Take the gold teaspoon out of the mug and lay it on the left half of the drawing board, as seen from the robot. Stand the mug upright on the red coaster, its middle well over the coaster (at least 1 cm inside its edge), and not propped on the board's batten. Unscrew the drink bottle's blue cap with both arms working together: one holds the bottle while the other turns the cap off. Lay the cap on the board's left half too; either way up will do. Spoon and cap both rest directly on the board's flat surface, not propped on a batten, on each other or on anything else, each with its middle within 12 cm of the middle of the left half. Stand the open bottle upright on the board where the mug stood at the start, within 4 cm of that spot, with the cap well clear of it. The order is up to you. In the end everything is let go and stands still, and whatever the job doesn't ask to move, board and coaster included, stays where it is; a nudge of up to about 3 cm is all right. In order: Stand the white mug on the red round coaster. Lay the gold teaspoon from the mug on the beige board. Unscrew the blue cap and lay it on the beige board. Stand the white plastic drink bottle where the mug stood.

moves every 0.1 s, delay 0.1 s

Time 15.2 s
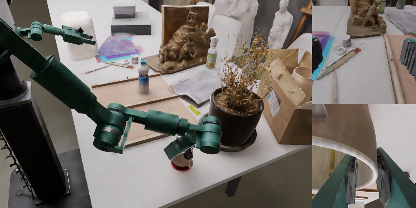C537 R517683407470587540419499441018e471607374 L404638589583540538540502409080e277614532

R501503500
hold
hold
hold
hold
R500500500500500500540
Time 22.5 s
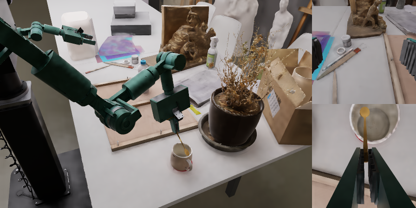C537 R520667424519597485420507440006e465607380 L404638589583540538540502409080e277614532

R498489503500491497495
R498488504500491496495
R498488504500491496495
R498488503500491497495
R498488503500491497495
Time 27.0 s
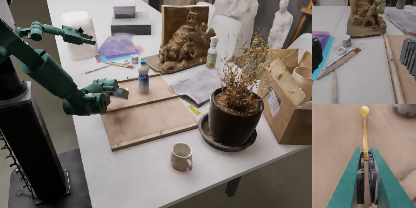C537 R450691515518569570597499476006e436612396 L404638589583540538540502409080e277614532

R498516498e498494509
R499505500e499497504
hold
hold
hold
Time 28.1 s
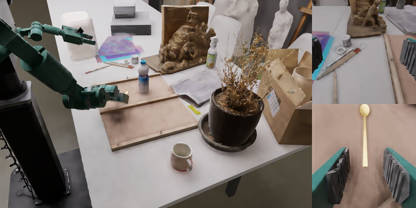C537 R450696515518568571597499476041e435610399 L404638589583540538540502409080e277614532

R500490498500500500533
R499489496501500500522
R499490495503499500510
R499490494506497500500
R499489494508496499500
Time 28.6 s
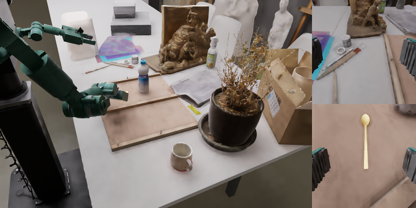C537 R449690514517566574597500478080e437614393 L404638589583540538540502409080e277614532

R499491493510495499500
R499491492511494499500
R500491491511494498500
R499490493511494498500
R498489493511494499500
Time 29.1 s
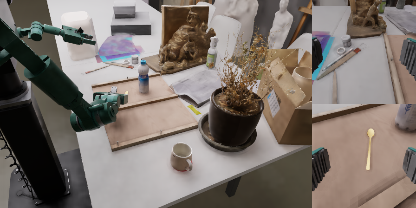C537 R448685510510549586599501488080e446617382 L404638589583540538540502409080e277614532

R499489492511494499500
R500494495506497499500
hold
hold
hold
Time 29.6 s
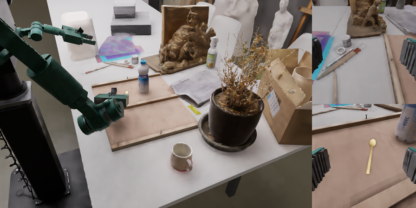C537 R448682508505539592600501494080e453615378 L404638589583540538540502409080e277614532

hold
R506496495502499499500e507499494
R522486480506497498500e525494479
R537478460508496498500e544487461
R540475447509495498500e550479452
R536476446507496500500e543476455
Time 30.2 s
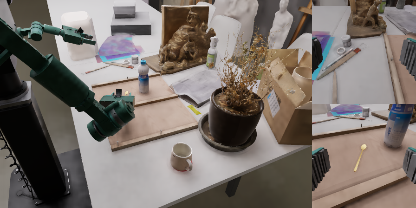C537 R457675497501530595600499499080e463612369 L404638589583540538540502409080e277614532

R523484461504498501500e527482468
R512496483e511492487
R502499497
hold
hold
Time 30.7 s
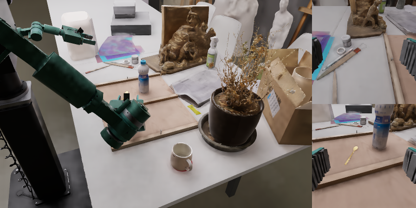C537 R466669484498524597600500502080e474606357 L404638589583540538540502409080e277614534

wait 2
L510497494502506504500
L520494487505512509500
L522493486506513510500
L523493486506514509500
L523492487506514509500e531506565
L522492488506513510500e539504563
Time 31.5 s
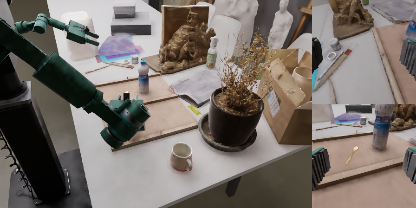C537 R466669484498524597600500502080e474606357 L414636582583551523519514403080e285618558

L523492487506514510500
L524492486506514509500
L523492487506513509500
L524491487505513509500
L524493487506514509500
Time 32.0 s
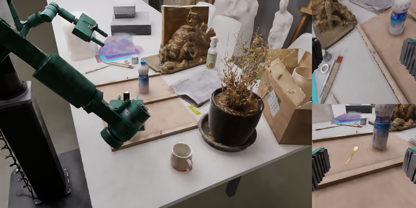C537 R466669484498524597600500502080e474606357 L426633574576564508490525404080e311618585

L524494487506514509500
L523495487505514509500
L524495487506514510500
L524496487506513510500
L524497486506513509500
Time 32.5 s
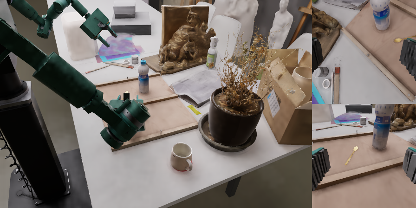C537 R466669484498524597600500502080e474606357 L439631567564577497460530413080e341612596

L523499486505514509500
L523499486505514510500
L524500485506514510500
L523502486506513509500
L522503486505513509500
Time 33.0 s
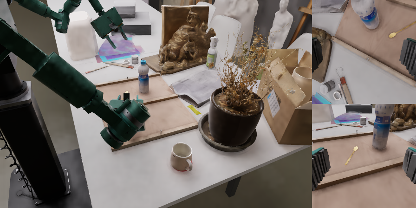C537 R466669484498524597600500502080e474606357 L451632559546588492433529431080e367603595

L522503486505513510500
L522503486505513510500
L523504486505513509500
L523505487505513509500
L522505485505513510500
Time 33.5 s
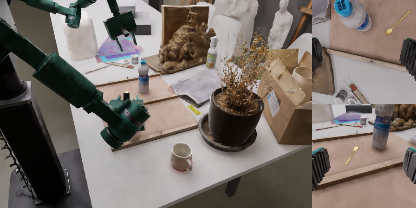C537 R466669484498524597600500502080e474606357 L463635552527596492414520453080e387593586

L520504486505512509500
L517503488504510507500
L514502490503508505500
L508501495502504503500
L506500496501504502500
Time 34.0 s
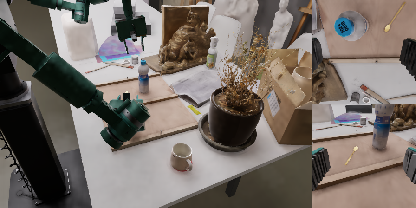C537 R466669484498524597600500502080e474606357 L471637547512599496405510472080e401582574

L507501495501505503500
L507501495502504503500
L506501496502503502500
L505501496501502502500
L504501496501502502500
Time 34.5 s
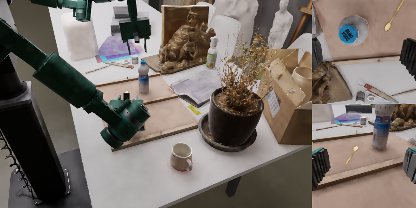C537 R466669484498524597600500502080e474606357 L475638545507600499403506479080e406578568

L504500497501503501500
L504501497501503502500
L503501498
L502499498
hold
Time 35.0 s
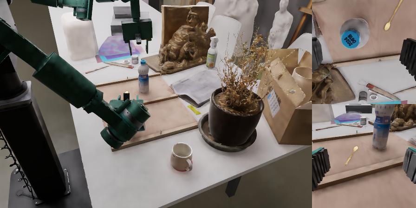C537 R466669484498524597600500502080e474606357 L476638544504600500402504482080e408575563

hold
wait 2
L501505499e500500499
L503518498499501501500e502499493
L507529499e504497487
L510531502e505495483
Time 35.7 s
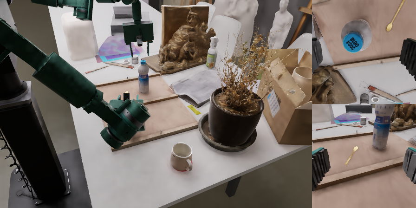C537 R466669484498524597600500502080e474606357 L478643543503600499401503483080e409574561

L511526506501498499500e505495484
L509515506e503496489
L504505503e502497494
hold
hold
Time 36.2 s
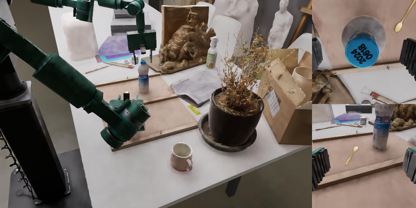C537 R466669484498524597600500502080e474606357 L481653545503600500402503482080e410573556

hold
hold
L500497500500500500460
L499494499500500500460
L500496499500500500460
L500499501500500500460
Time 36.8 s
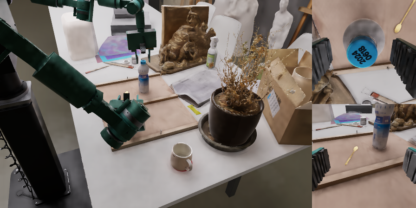C537 R466669484498524597600500502080e474606357 L481651545504600499402504482054e410573557

L500500501500500500460
L500500500500500500463
L500500500500500500471
L500500500500500500471
L500495500500500500471
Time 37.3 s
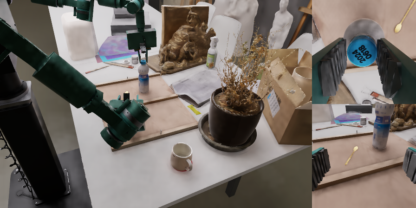C537 R466669484498524597600500502080e474606357 L482651545504600499402504482030e410573557

L500489500
L499487500
L498487499
L496488499
L496488498
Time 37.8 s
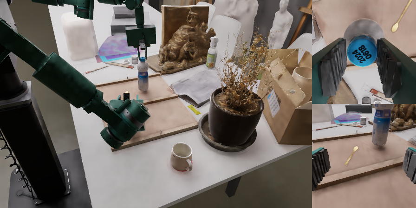C537 R466669484498524597600500502080e474606357 L481646544504600499402504483030e410571560

L496488498
L495488498
L497493500
hold
hold
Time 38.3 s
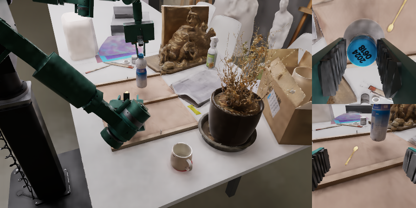C537 R466669484498524597600500502080e474606357 L479641543504600499402504483030e410570562

hold
L496499469500506501490e503500487
L480496404500520502490e508499459
L459493360499530503490e508499439
L458494392500524502490e503499450
L480497453500511501490e501500477
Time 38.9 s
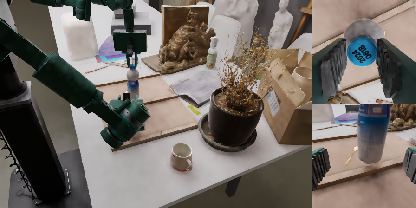C537 R466669484498524597600500502080e474606357 L468639504501600498401501512030e412570548

L497500493
hold
hold
hold
R499503510e496502511
R496507533e488503536
